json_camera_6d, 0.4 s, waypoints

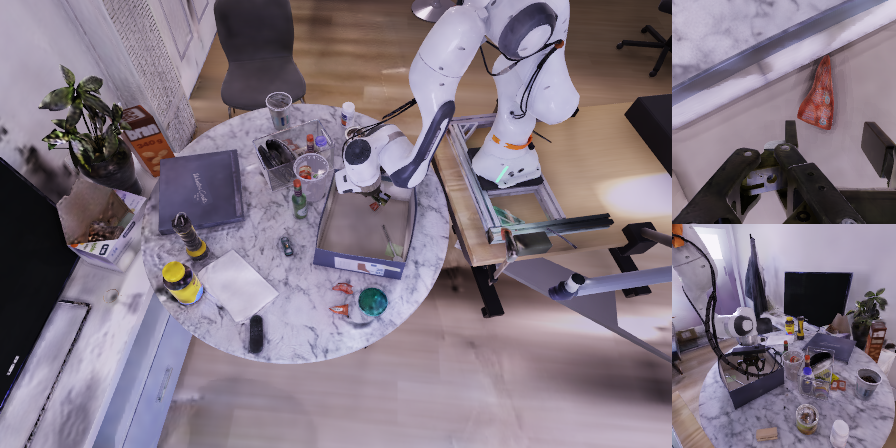R 124 -86 1306, 21 27 94, 79 52 -32, 51. Camera 1136, 0 -53 -85
{"arm": {"position": [0.124, -0.086, 1.306], "rotation": [0.581, -0.807, 0.107, 0.788, 0.524, -0.323], "gripper": 0.051}}

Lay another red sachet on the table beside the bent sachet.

{"arm": {"position": [0.137, -0.072, 1.367], "rotation": [0.578, -0.809, 0.104, 0.790, 0.523, -0.320], "gripper": 0.051}}
